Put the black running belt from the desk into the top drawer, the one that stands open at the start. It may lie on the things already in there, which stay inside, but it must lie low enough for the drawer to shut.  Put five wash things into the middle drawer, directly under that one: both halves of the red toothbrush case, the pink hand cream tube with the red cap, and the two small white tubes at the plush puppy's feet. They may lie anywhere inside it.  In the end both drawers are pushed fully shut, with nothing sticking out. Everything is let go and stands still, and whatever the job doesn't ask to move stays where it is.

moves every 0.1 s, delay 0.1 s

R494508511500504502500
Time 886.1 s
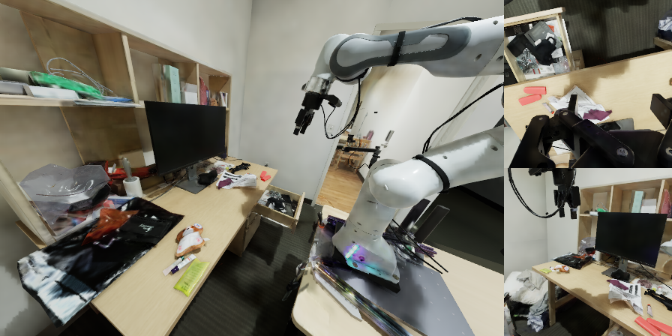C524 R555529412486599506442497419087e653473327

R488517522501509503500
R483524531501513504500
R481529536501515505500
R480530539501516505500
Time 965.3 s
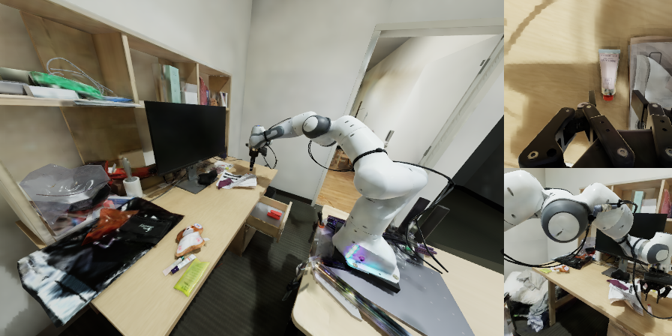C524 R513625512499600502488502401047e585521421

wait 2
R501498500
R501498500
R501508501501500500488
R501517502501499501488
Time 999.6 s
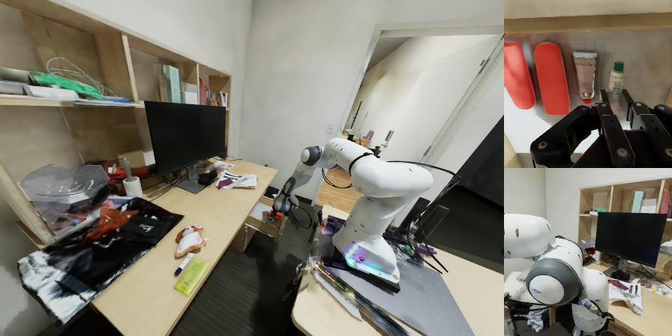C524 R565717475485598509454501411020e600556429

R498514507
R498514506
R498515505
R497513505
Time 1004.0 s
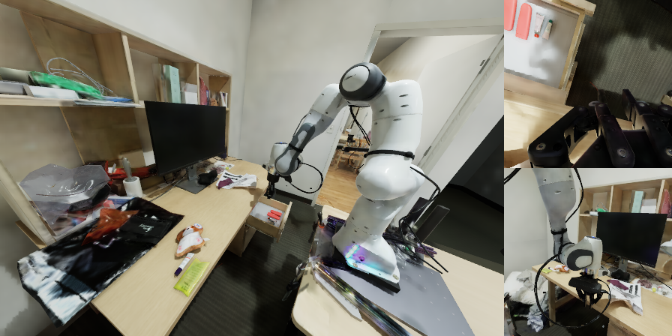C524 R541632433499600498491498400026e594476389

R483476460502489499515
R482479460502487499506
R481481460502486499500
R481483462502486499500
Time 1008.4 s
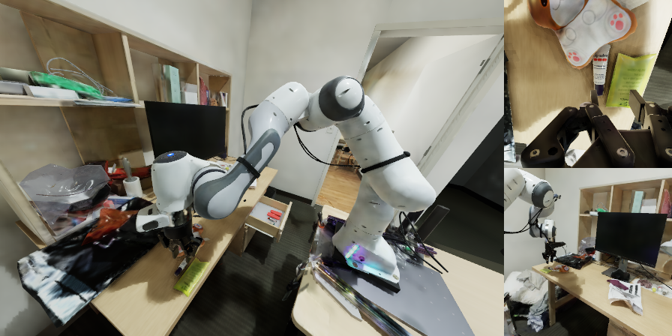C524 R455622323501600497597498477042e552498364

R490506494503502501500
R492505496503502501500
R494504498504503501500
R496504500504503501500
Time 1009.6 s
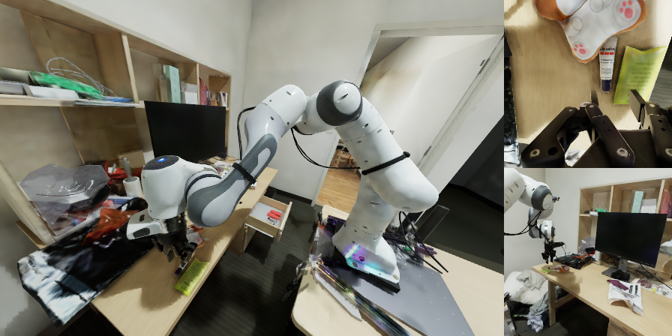C524 R453623321500600500597500475042e550501361

hold
hold
hold
hold
R499506500499501500484
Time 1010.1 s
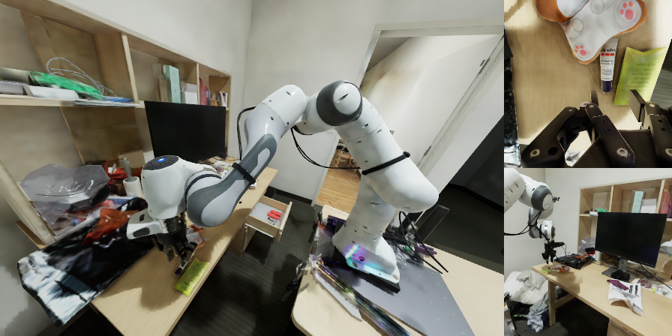C524 R453624322501600501597500475042e549501361

R499513499499503500484
R497519499499505500487
R496522498500506501500
R494522497500504502500
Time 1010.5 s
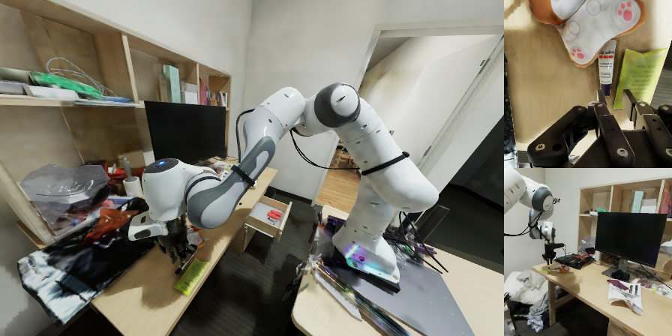C524 R453627322502600501596498472026e549502361

R494521495499502502500
R494520495
R494518496
R494513497
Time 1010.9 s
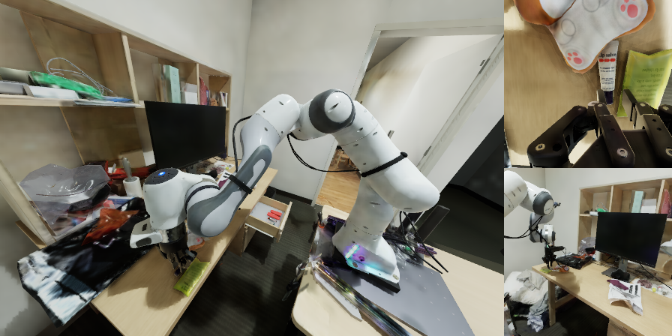C524 R453633322503600501596498470026e546506361

R492508498499505503500
R489504499500509503500
R488502499500512503500
R487501499499513502500
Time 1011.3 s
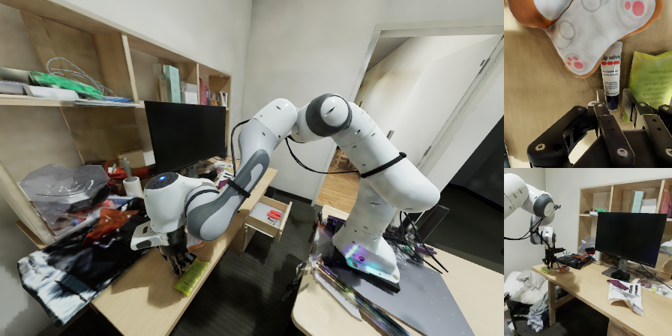C524 R452636322502600501594498466026e545508360

R490504498499509502500
R493507497499506501500
R496507496498503501500
R497505495498502501500
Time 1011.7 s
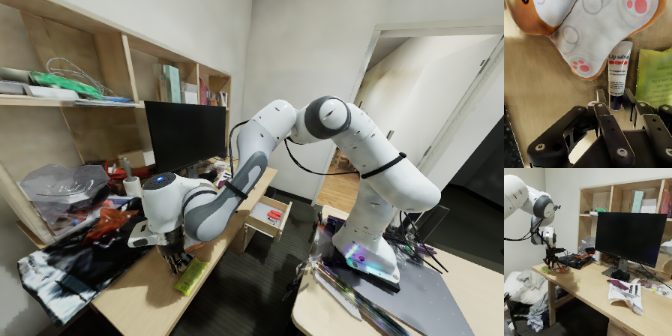C524 R450636323501600502591500458026e545509360

R497503495
R497501496
R497500496
R497500496
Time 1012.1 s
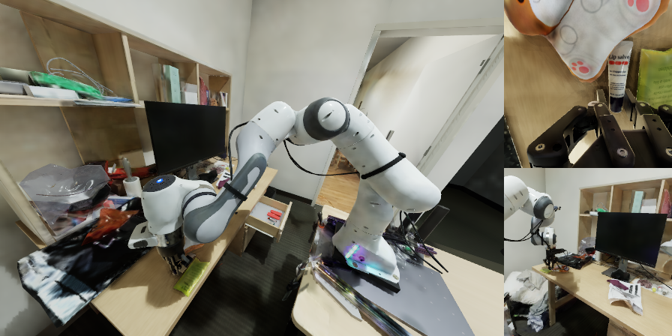C524 R450638323501600501591499458026e544510359

R498500496
R499500497
R500500497
hold
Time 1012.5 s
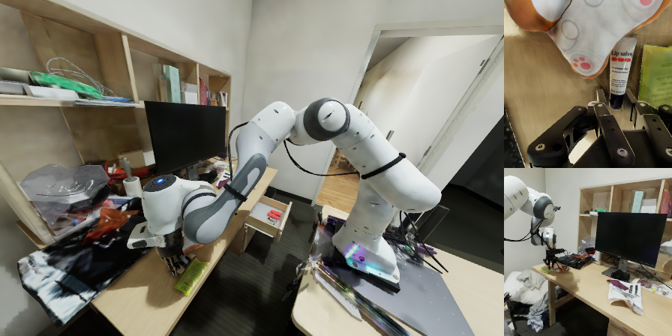C524 R449638322500600501590500457026e544510359

hold
hold
hold
hold
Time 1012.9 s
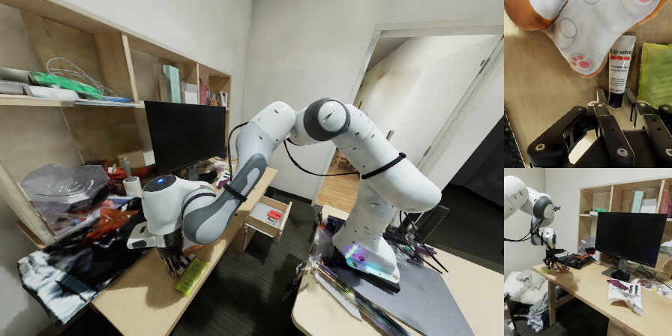C524 R449638322500600500590500456026e544510359

R501500501500500500473
R501500501500500500473
R501500501500500500476
R501500500500500500483
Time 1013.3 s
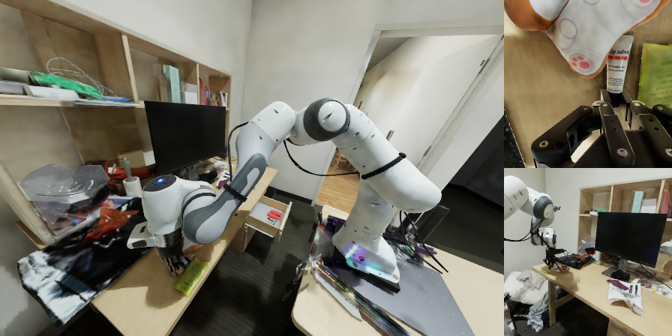C524 R449638322500600500590500456017e544510359

R496497491500500500483
R491495482500500500483
R491471483
R493449488
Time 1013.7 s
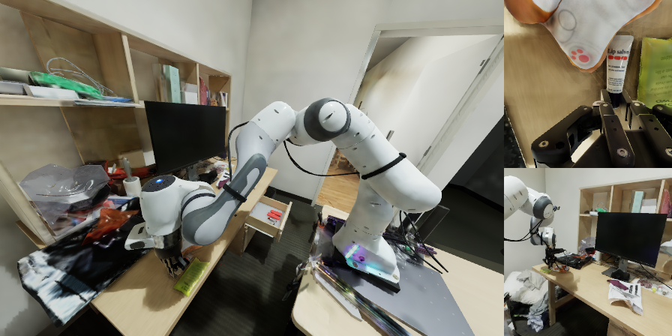C524 R448637320499600499590500457017e544510358

R506442511501505499490
R518441532502509499490
R530458546502512499490
R539476551502513499490
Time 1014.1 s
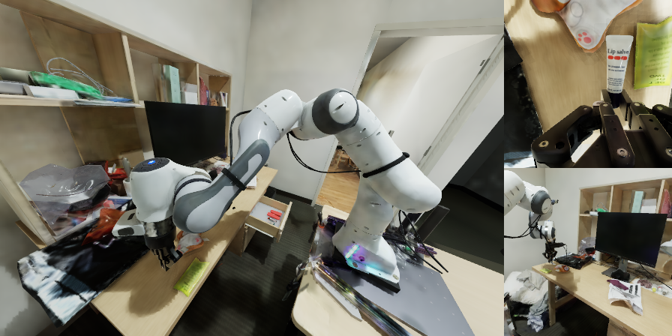C524 R445623320497600499588502452016e547504358

R542489548502513499490
R541495543501513500490
R540496541501513501490
R538494541501513502490
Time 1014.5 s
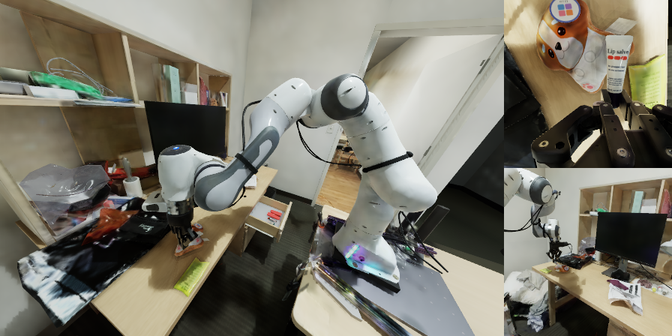C524 R453620335498600500581502442016e554495364

R538492542501514502490
R538491543502514502490
R537491542502514502490
R537491541502513502490
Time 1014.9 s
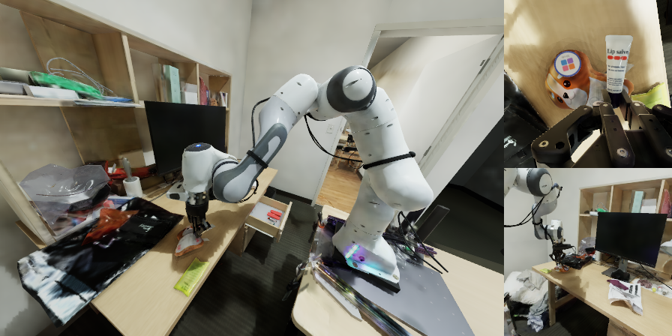C524 R461621348495600500572504431016e560489368

R536491540501513502490
R536491539501513502490
R536492540501513502490
R536492540502513501490
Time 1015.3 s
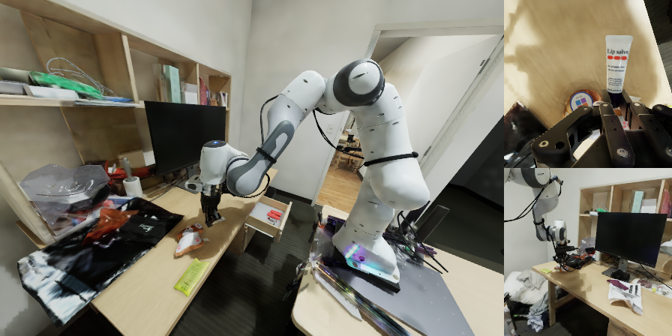C524 R468620361493600501563505422016e566484370

R535492539502513501490
R534492538501513502490
R533492538501513502490
R533493538501513502490
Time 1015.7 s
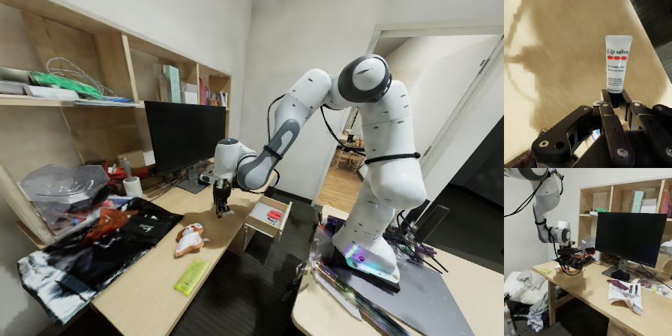C524 R476620374492600503552507415016e571481372

R534493538501513502490
R533493537501513502490
R533493536501513502490
R533493536501513501490
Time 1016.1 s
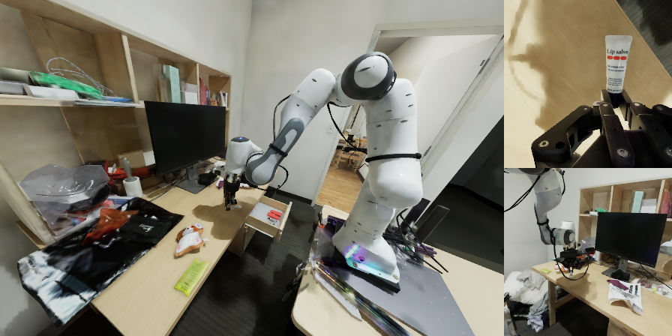C524 R483620387490599505540508409016e575478374

R532494536501513501490
R531494535501513502490
R531494535501513502490
R531494535501513502490
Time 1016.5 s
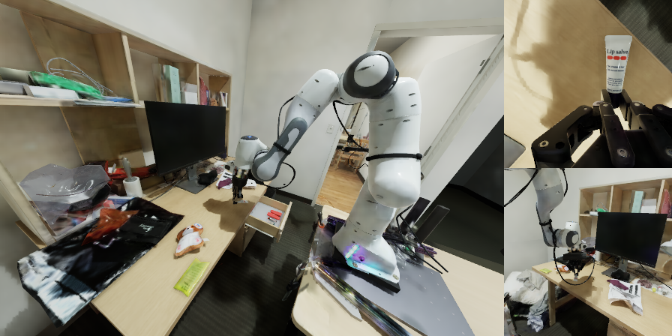C524 R491620400489599507527509404016e579476376

R531494534500513501490
R530494535500513502490
R530494535500513502490
R530495534501512502490
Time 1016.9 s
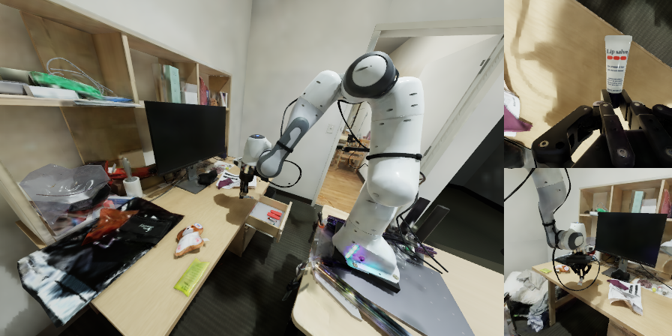C524 R499620413488599508513510401016e583475378

R530495534501512501490
R529496534500512501490
R528495533500512501490
R527495534500512502490e510496501
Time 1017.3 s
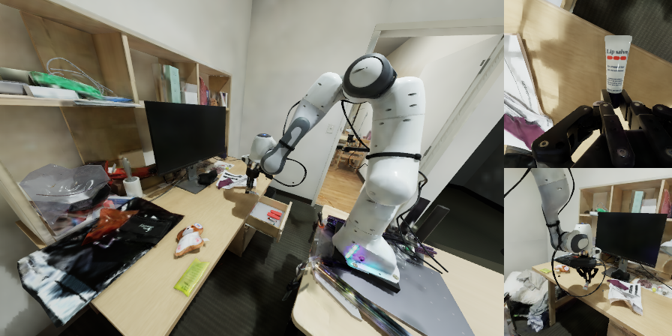C524 R506620426488599511500511401016e585475380

R528496534500512502490
R527496533500511502490
R529497531501510501490
R530498531500510501490
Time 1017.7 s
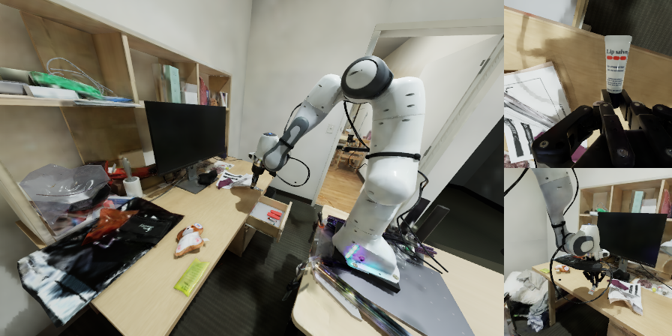C524 R514619438487598513485511402016e587475382

R531499530500510501490
R533500528500510502490
R536502526500509502490
R537504523500508501490
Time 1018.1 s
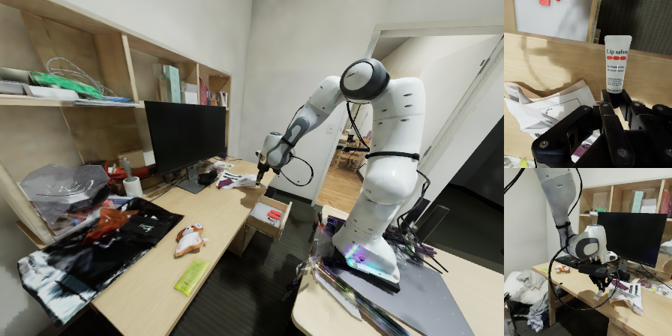C524 R523619450487598515472511405016e590475385

R540505520499506501490
R541506517499504501490
R541507515499503501490
R542508511499502501490
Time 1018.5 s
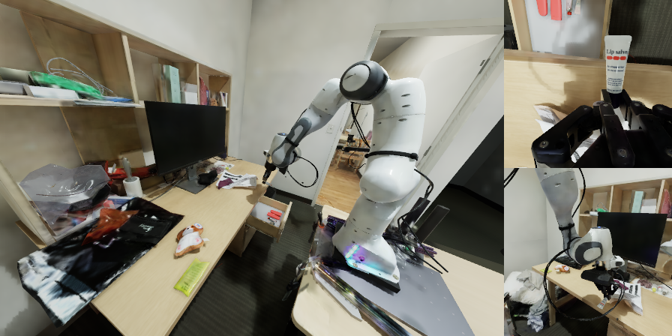C524 R536620458487598517463511408016e593475387

R541509507499502501490
R540509505499502501490
R539515504499502501490
R537520504500503501490
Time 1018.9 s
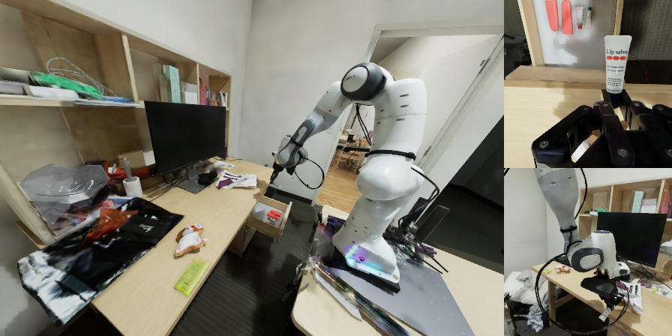C524 R550622464488598518457511410016e598475390

R534524504499503501490
R526534503
R520542503
R515546502498498501490
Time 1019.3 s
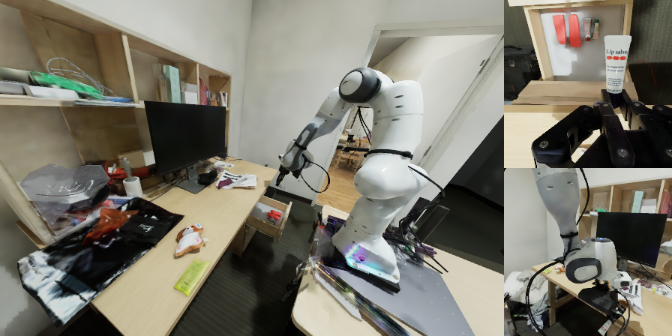C524 R561628466488598519452511413016e600478395

R507551502498497501490
R501553504498496502490
R496554505498496502490
R494555505498496502490
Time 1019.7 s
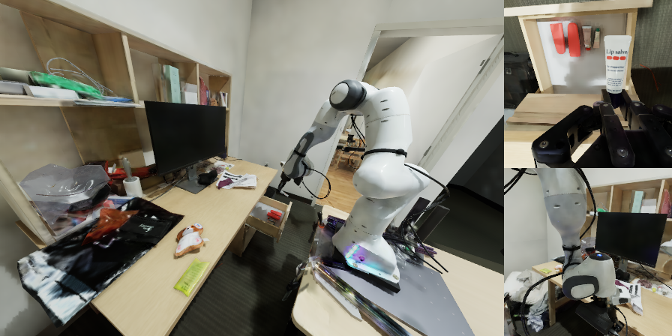C524 R565641466488598517452509413016e600485404

R493556505498496501490
R493555505499496501490
R493556505499496501490
R492556505499496501490
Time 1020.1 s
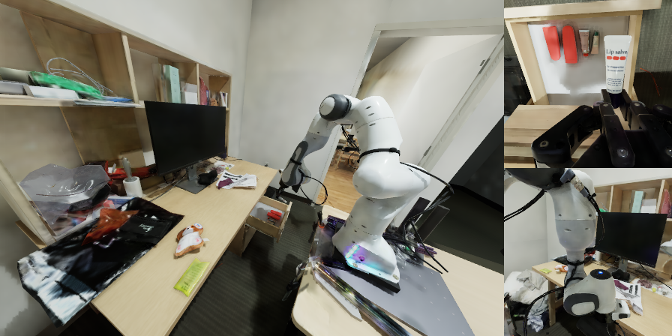C524 R566655467487598516452508413016e598497414

R491556504499496501490
R491556504499496502490
R490557504499496502490
R490556504499496502490
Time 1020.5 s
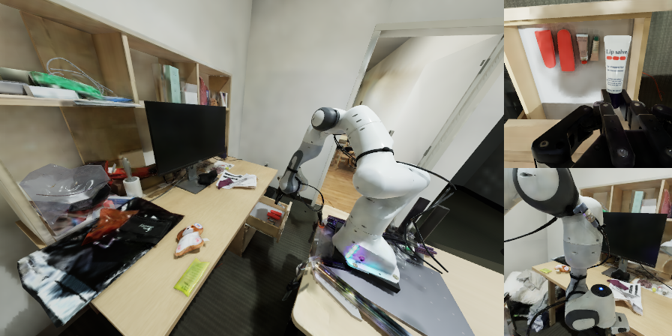C524 R566670467487598515452507413016e596509421

R489556505498496502490
R488556505498495503490
R487555505497495503490
R487556504496495504490
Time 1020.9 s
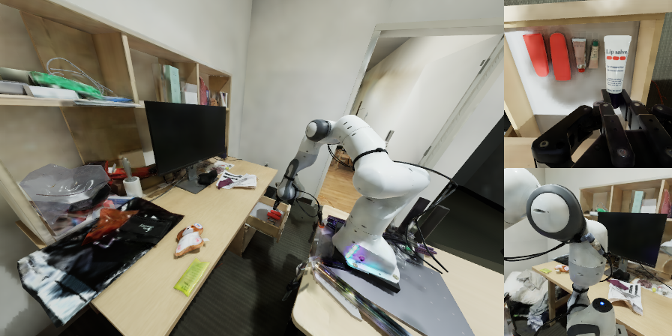C524 R565684468487598513453505412016e595523425

R485557504495496504490
R484556503494496505490
R483555503494496505490
R483551503495496505490
